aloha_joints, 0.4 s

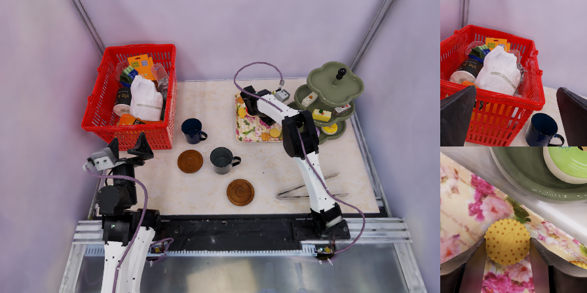R joints 25 145 121 -57 51 79, 508 -186 22, 41 -65 -64, -85 -53 0, 45. L joints -6 5 27 -3 -14 -10, 206 323 345, 94 15 31, 7 -97 25, 86. Camera -170 27 954, 49 3 -87, 0 -100 -4
[-0.096, 0.080, 0.476, -0.049, -0.240, -0.180, 1.00, 0.433, 2.524, 2.117, -0.998, 0.891, 1.374, 0.52]

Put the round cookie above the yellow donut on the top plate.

[-0.096, 0.080, 0.476, -0.049, -0.240, -0.180, 1.00, 0.441, 2.452, 2.246, -1.206, 0.919, 1.328, 0.47]
